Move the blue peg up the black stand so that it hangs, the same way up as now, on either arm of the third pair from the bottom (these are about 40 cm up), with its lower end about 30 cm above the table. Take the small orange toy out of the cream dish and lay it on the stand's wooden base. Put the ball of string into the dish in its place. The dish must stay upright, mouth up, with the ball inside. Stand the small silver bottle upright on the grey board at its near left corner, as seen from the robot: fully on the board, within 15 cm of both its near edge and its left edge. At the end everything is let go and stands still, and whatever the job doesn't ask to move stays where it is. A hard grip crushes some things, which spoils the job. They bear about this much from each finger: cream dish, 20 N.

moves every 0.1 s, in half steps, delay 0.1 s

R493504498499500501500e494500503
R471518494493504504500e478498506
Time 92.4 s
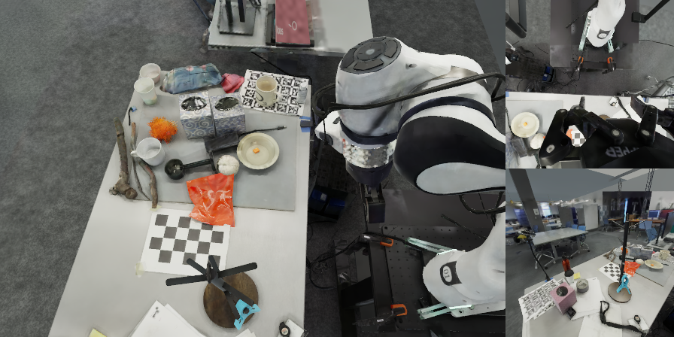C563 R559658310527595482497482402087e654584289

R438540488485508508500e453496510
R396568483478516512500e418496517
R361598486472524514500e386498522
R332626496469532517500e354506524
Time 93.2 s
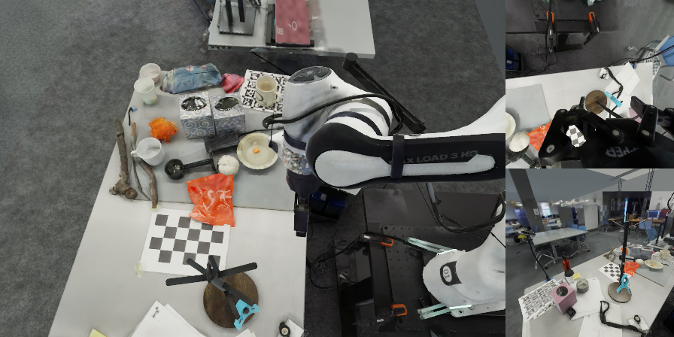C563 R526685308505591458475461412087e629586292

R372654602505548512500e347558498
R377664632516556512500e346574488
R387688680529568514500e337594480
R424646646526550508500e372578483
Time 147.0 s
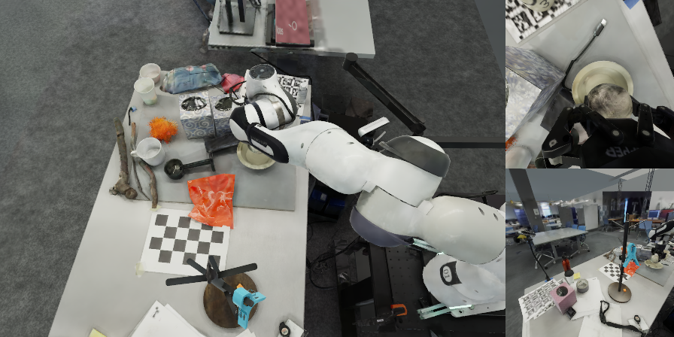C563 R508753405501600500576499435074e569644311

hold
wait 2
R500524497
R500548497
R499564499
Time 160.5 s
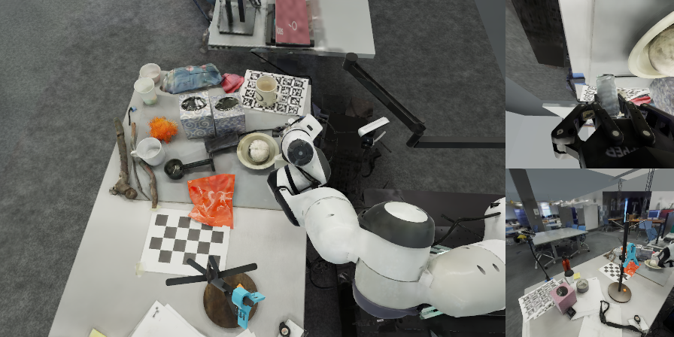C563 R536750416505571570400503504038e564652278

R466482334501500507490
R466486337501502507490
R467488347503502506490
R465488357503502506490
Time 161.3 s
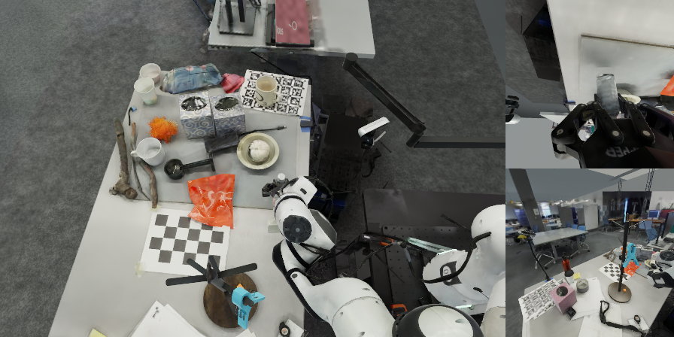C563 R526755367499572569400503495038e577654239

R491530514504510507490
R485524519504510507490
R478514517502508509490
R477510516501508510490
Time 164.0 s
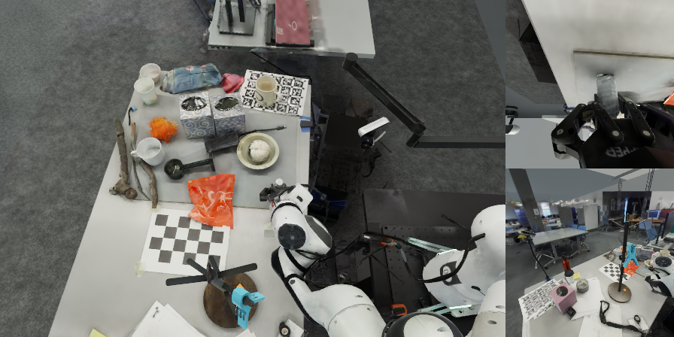C563 R524762367500571570400500499038e577663238

hold
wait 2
R500500500500500500524
R500500500500500500524
R500500500500500500524
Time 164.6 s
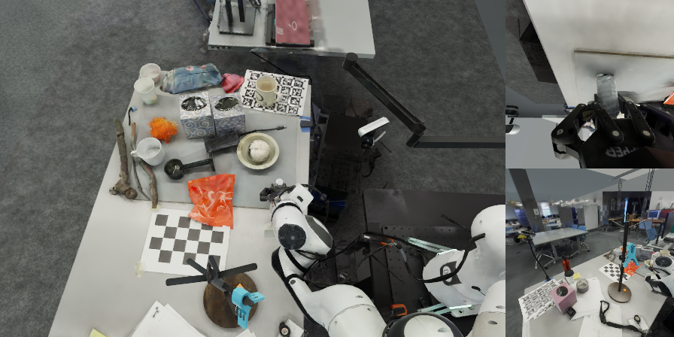C563 R524762367500571570400500499041e577663238

R500500500500500500517
R500502500500500500509
hold
hold
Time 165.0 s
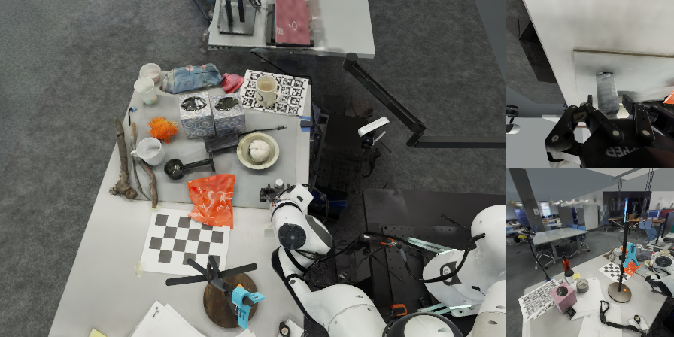C563 R524762367499571570400500499062e577663237

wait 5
R501486483
R500472467
R501448445
R502430428
R505426425
R509430427
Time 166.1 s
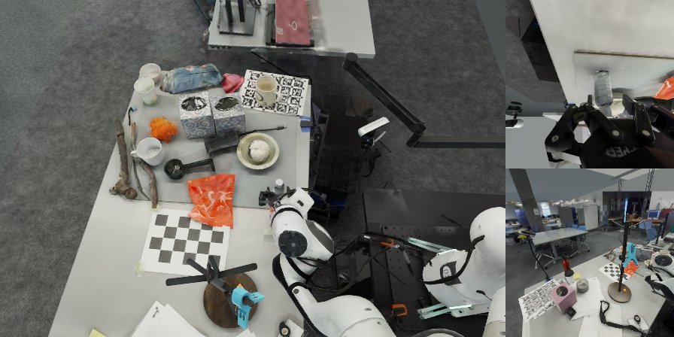C563 R523756361499570571400500498062e582662231

R513444443
R515456457
R513472475
R511484488494504500500
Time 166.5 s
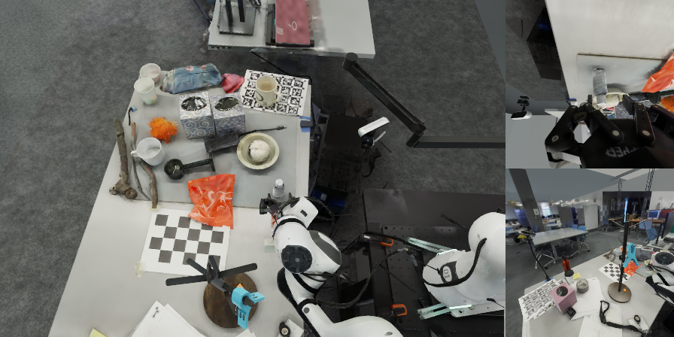C563 R524748352498569572400500498062e591659223

R506492495494504500500
R503494497
R502496496
R500496494
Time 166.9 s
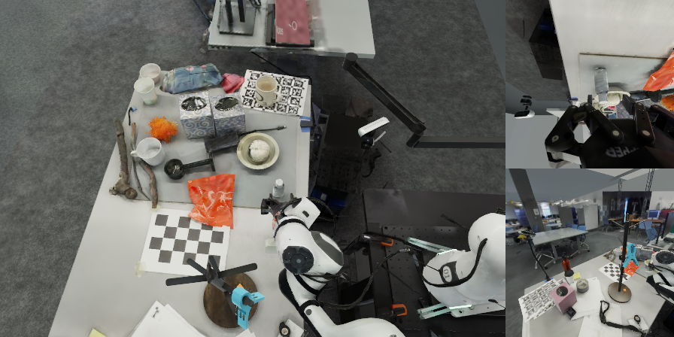C563 R525747352499569572400500499062e592658222

R500496494
R499498496
hold
hold
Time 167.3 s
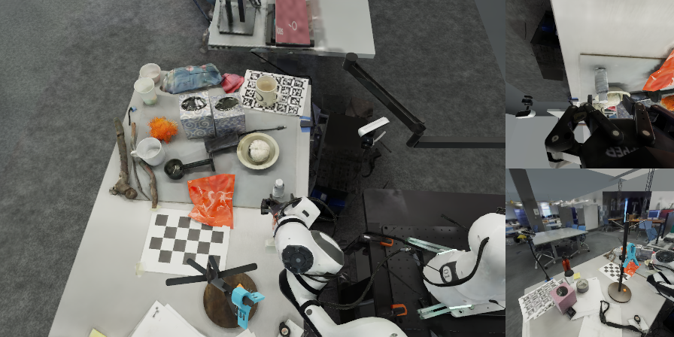C563 R525746351500571571400500500062e591656223

hold
hold
hold
hold
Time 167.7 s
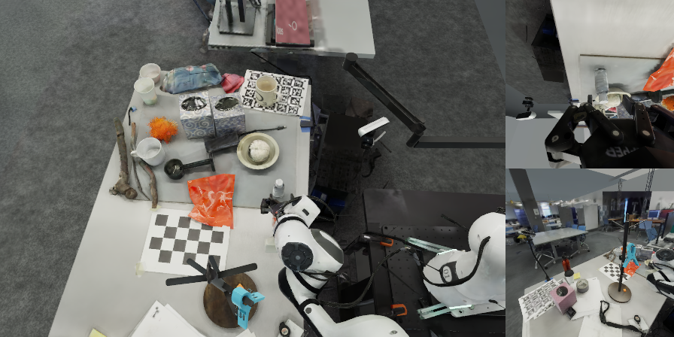C563 R525746351500572570400500500062e591654223

hold
hold
hold
hold
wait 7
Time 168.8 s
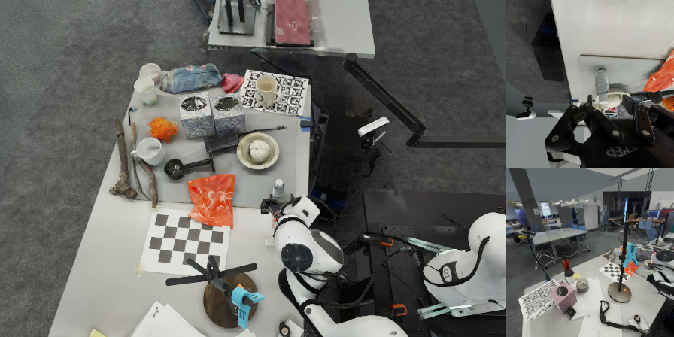C563 R525746351500571570400500500062e591655223

done
